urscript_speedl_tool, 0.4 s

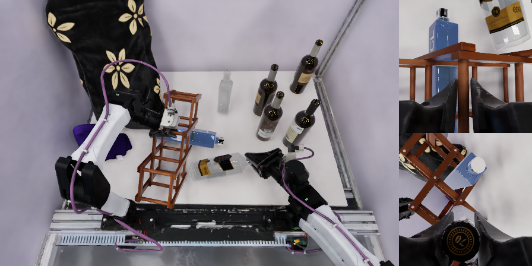R 164 825 365, -48 29 83, 27 95 -17, 27. L -107 744 424, 80 59 -7, -21 17 -96, 12. Camera 968, -2 87 49, 100 3 0

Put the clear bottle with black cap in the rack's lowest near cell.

speedl(in_tool([0.018, -0.025, -0.003, -0.13, 0.06, -0.05]), a=5) # right
rq_move(255) # right
speedl(in_tool([0.000, 0.000, 0.000, 0.00, 0.00, 0.00]), a=5) # left
rq_move(255) # left
